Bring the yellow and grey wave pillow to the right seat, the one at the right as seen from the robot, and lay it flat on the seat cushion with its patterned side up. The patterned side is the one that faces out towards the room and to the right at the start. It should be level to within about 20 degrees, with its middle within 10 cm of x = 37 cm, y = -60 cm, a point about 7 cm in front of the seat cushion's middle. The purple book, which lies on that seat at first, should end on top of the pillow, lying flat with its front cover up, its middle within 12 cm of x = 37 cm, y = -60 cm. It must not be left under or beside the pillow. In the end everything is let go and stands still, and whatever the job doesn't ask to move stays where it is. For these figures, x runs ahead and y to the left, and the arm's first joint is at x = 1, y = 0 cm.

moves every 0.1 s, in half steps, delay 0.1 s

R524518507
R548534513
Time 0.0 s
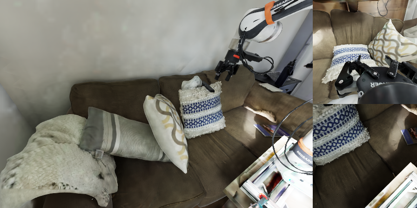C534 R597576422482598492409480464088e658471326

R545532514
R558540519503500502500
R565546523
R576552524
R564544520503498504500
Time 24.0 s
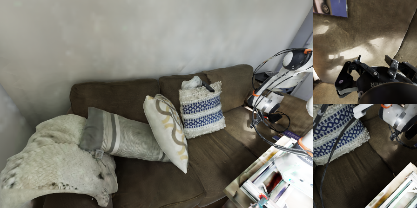C534 R719692451499600505413501450088e683533399

R438442467494508499500
R436438466495508497500
R429434462495510497500
R443442468497508498500
R438438467496508500500
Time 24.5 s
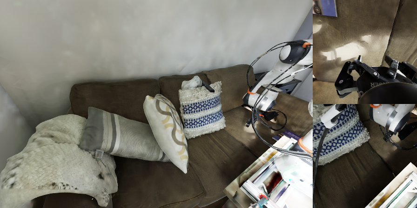C534 R704685447500600502413501451088e672524399

R438436467496508500500
R432430466496510500500
R446438470496508500500
R426426465496508500500
R408416460495508502500
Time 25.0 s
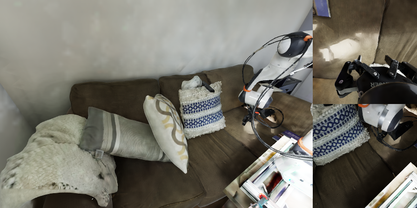C534 R692677444501600500413501451088e662515396

R386402454495508502500
R372392451494508503500
R366386448495508504500
R367384446494508506500
R371386443494508506500
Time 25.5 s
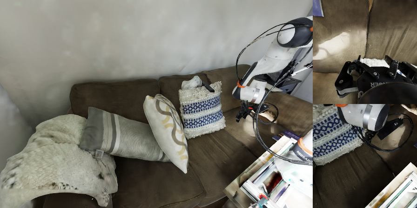C534 R672665440502600498412501452088e649504388

R374386443494508506500
R374390443494508506500
R374392443497506505500
R388402446497506505500
R402414449497508505500
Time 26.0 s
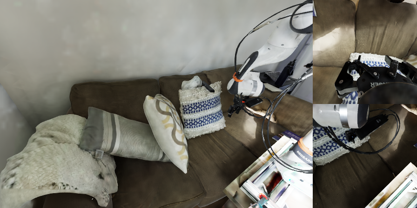C534 R645647434502600499412501452088e638490371

R416424453497508505500
R445442462495508504500
R444446464495508504500
R441446467496508503500
R428442464498506503500
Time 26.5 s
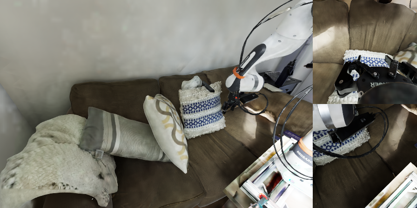C534 R632639430501600499412501453088e636483361

R441450467498506503500
R437448465496506503500
R437448465497508501500
R427444466497508501500
R442454469497508501500
